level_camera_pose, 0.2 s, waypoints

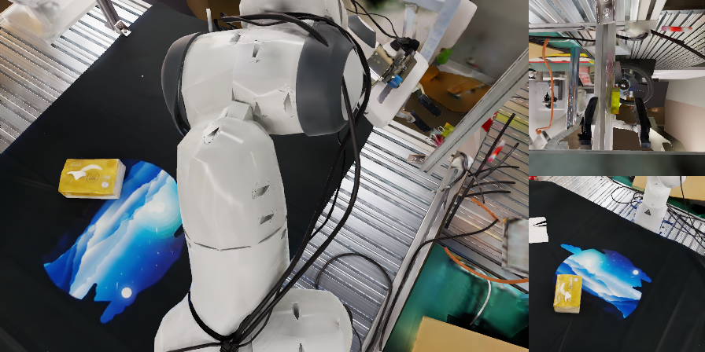R 350 705 455, 74 37 -55, 60 0 80, 41. Camera 859, -3 91 41, 100 3 0
R588676364574537445560500580041

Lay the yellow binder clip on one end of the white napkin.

R594677359574538445559500580040
